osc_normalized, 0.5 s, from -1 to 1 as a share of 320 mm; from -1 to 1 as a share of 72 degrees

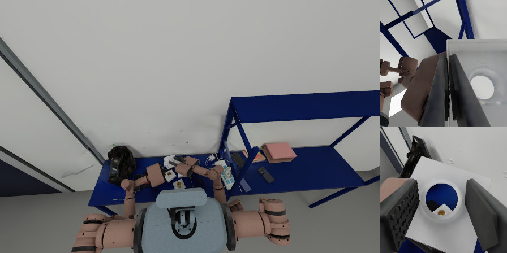R 439 79 296, 55 78 -32, 75 -62 -23, 43. L 413 82 245, 26 -94 22, 86 33 39, 2. Camera -101 -22 1219, 68 -4 -73, -6 -100 -1

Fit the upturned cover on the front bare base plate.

[0.000, -0.001, 0.001, 0.000, 0.000, 0.000, 0.99, -0.001, 0.049, -0.078, 0.032, 0.036, 0.018, 0.11]
